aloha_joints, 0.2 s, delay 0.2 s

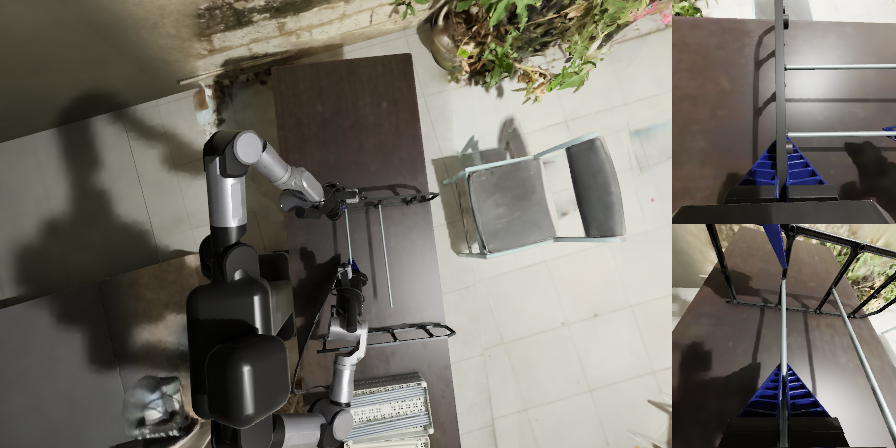R joints -56 -27 70 -95 -55 36 -110, 320 166 91, 10 77 -63, 99 1 17, 8. L joints -58 107 -93 -131 30 30 8, 315 369 127, 50 -4 -87, 0 -100 5, 9. Camera 277 219 1428, 0 6 -100, 100 -10 -1
[-1.006, 1.871, -1.618, -2.293, 0.528, 0.523, 0.132, 0.09, -0.979, -0.478, 1.216, -1.661, -0.966, 0.627, -1.914, 0.08]

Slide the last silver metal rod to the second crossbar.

[-1.006, 1.871, -1.619, -2.294, 0.526, 0.520, 0.130, 0.00, -0.988, -0.449, 1.211, -1.644, -0.952, 0.636, -1.900, 0.00]
